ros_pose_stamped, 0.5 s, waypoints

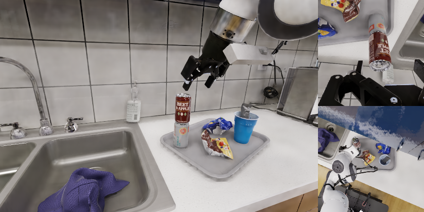R 516 129 379, 49 8 -87, -18 98 -1, 86. Camera 99 401 473, 90 -32 -31, -33 -94 2
pose: {position: {x: 0.5157, y: 0.1294, z: 0.3789}, orientation: {x: -0.087, y: 0.962, z: 0.020, w: 0.257}}
gripper: {position: 0.0864}

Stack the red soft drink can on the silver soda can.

pose: {position: {x: 0.4981, y: 0.1278, z: 0.3901}, orientation: {x: -0.075, y: 0.963, z: 0.020, w: 0.259}}
gripper: {position: 0.0868}
